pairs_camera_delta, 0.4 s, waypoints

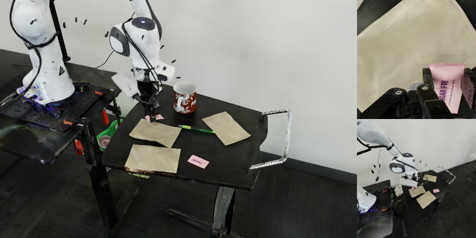R -101 -10 1064, 0 78 62, -54 -53 66, 33. Camera 705, 0 -78 -63

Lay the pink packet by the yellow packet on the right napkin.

position x=-27 y=+71 z=-100 rotation rx=+0.5 ry=+16.0 rz=+12.6 grip=-32
